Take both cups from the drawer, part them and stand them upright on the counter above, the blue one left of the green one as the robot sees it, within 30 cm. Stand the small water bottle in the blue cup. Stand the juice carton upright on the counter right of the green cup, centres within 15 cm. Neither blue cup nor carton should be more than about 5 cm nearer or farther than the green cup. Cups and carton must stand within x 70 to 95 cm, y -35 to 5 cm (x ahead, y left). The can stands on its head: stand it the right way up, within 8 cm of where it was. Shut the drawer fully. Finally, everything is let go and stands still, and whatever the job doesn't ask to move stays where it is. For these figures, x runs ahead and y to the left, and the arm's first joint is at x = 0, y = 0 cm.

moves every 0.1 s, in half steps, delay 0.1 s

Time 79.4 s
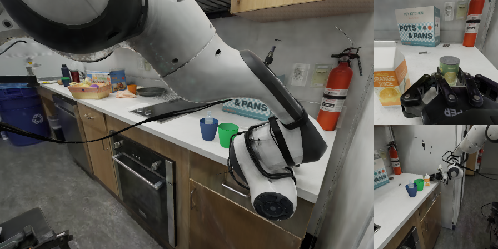C521 R579577394544512589589500455041e466486316

R486444486505498497460
R474438469509500495490
R463442453516502492490
R453458440520502491490
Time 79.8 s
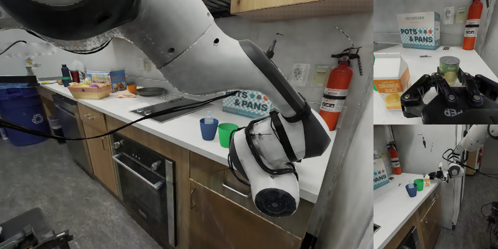C521 R578570391544509589590500456041e465483314

R450472437520504488490
R462482452516506490490
R476486473490506451490
R486486492466504411490
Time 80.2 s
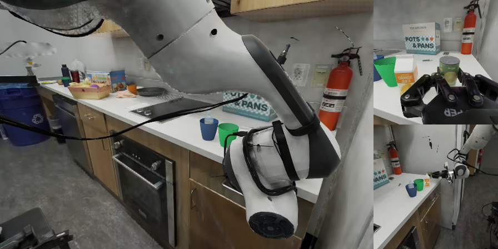C521 R573568384544502590590499456041e464478310

R492486504448504382490
R496490505439504370490
R498494503436504365490
R498496503434504361490
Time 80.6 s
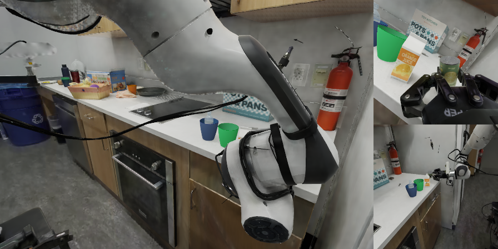C521 R572566383545500589573443463041e463477311

R499498502432504360490
R500500503432504360490
R503500502432504360490
R503502502432504360490
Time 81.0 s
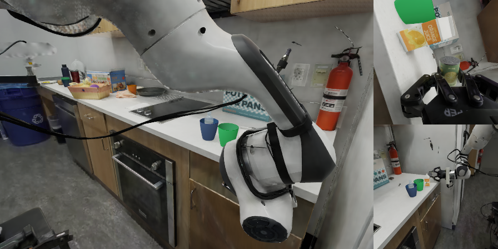C521 R571565383545500589509400496041e461477314

R505504504431504359490
R503506505432504357490
R503508505432504357490
R503510505431504359490
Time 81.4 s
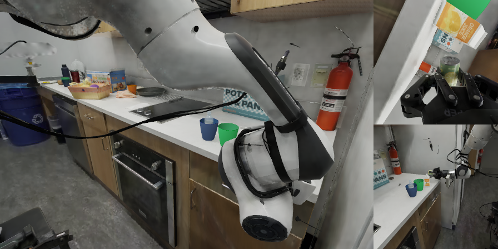C521 R571564383545500589444422528041e459477318

R503510505429504357490
R505510507429502357490
R505524507450502396490
R505536507471502436490
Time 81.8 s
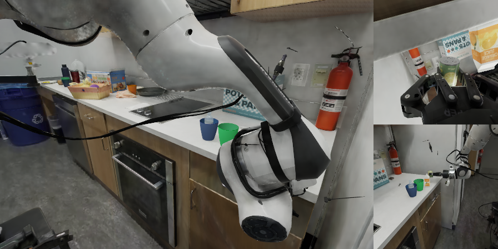C521 R571565383546500589413477544041e458478321

R505544507487502464490
R506536505495500478490
R511532506495500483490
R512526507498500486490e509538525
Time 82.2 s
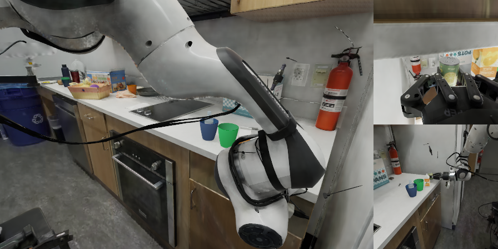C521 R569570383545500589411495545041e459481323

R515524507498502486490e509538525
R514526508499500489490
R513528513499500489490
R513528513499500489490
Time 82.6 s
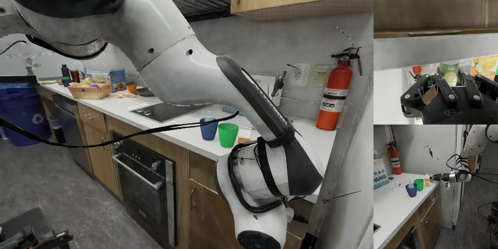C521 R569572382546500589411495546041e459483324

R514522511499500489490
R514516511499500489490
R514510511497500488490
R514506511499500489490
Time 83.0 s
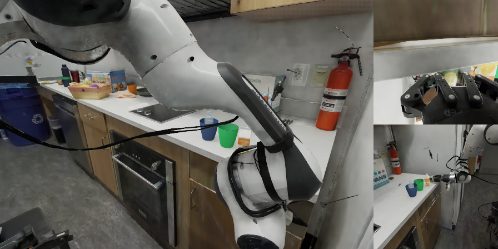C521 R570575382546500589411495546041e460485325

R513506510499500489490
R510508510499500489490
R505508507498500493490
R503506502
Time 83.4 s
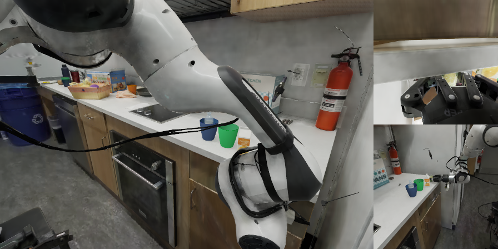C521 R571575384546499589411500546041e461487326

hold
hold
hold
hold
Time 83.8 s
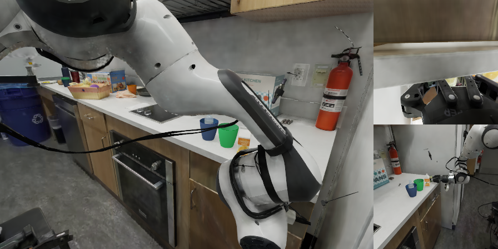C521 R571576384546499589411501546041e461488327

hold
hold
R498500499502500501526
R498498499502500501526
R498498499502500501526
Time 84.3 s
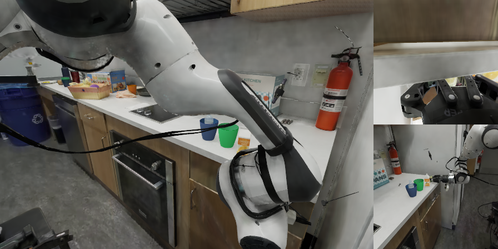C521 R571576384546499589411501546044e461488327

R498498499502500501519
R490478484502500501510
R479458468
R467434451
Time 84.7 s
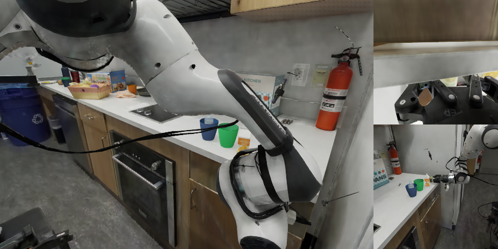C521 R571575383546498589411501546067e460486326

R456414440
R447404435
R440398434
R446424455
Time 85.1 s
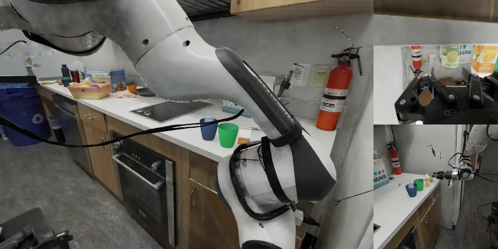C521 R568564374546498589411502546066e457478322

R456452475
R465478493
R473494502
R479500504
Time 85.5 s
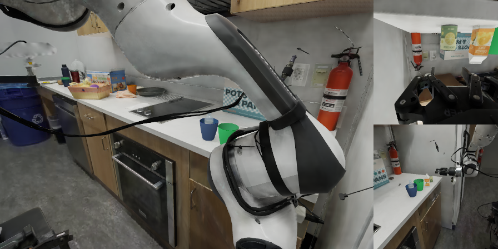C521 R565558370547497588412501547066e454472319

R483496502
R487494500
R494490498
R497492498
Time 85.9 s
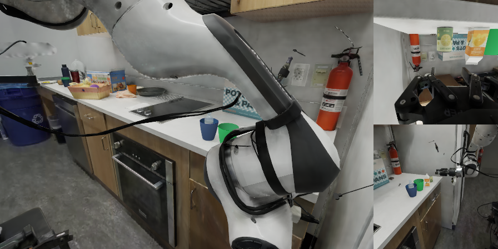C521 R563559371546498589411500546066e453471319

R498496499
hold
hold
hold
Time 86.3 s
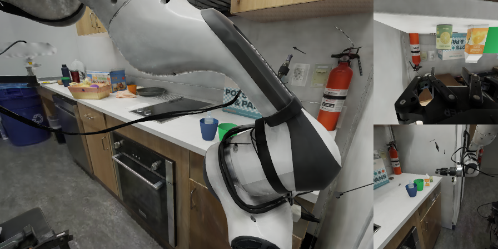C521 R563558370546498589411500546066e452470319

hold
hold
hold
hold
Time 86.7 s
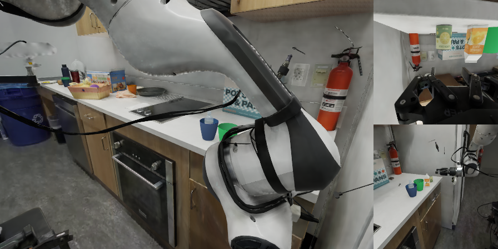C521 R563558370546498589411500546066e452470319

hold
hold
hold
hold
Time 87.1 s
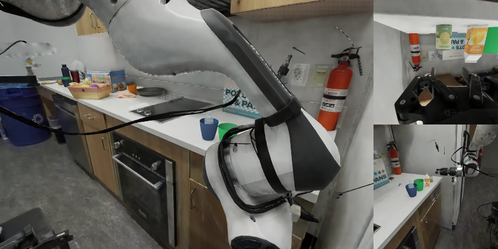C521 R563558370546498589411500546066e452470319

hold
hold
hold
hold
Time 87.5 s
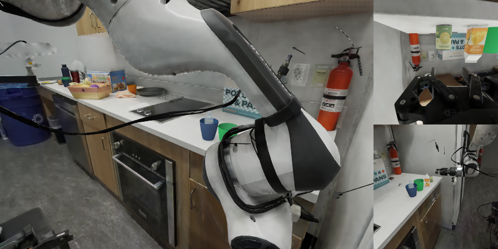C521 R563558370546498589411500546066e452470319

done
